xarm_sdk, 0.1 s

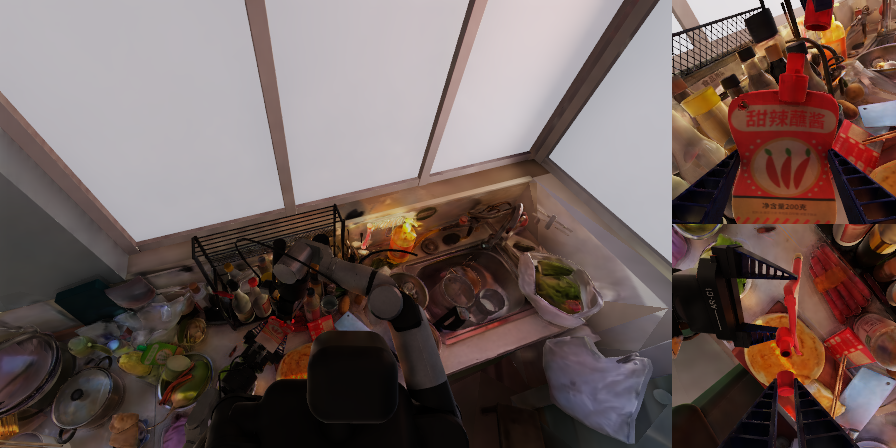R 309 144 287, -20 21 -96, 88 -39 -27, 17. L 313 205 189, 86 -49 -11, -50 -81 -31, 80. Camera -50 6 1248, 62 -1 -79, -1 -100 1
right.set_servo_cartesian([308.8, 144.0, 287.2, -164.2, -6.1, 64.3])
right.set_gripper_position(136)
left.set_servo_cartesian([313.1, 204.7, 189.3, -109.7, -70.7, -101.0])
left.set_gripper_position(659)

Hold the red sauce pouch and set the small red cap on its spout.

right.set_servo_cartesian([310.4, 151.0, 288.3, -163.5, -6.4, 64.0])
right.set_gripper_position(0)
left.set_servo_cartesian([312.9, 204.9, 189.1, -109.7, -70.7, -101.0])
left.set_gripper_position(490)
